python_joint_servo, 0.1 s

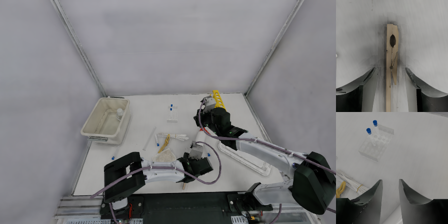R joints 33 82 52 10 9 6, 384 -85 193, 86 37 -34, 38 -92 -5, 21. L joints -74 103 60 -22 -31 -47, 169 -39 30, 60 -21 -77, -34 -94 -1, 38. Camera -76 73 802, 63 0 -77, -2 -100 -2
right.servo_j([0.568, 1.434, 0.912, 0.172, 0.155, 0.105])
right.gripper.move(0.021)
left.servo_j([-1.292, 1.793, 1.049, -0.377, -0.539, -0.812])
left.gripper.move(0.038)

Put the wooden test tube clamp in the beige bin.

right.servo_j([0.543, 1.367, 0.887, -0.038, 0.140, 0.192])
left.servo_j([-1.294, 1.806, 1.007, -0.312, -0.533, -0.797])
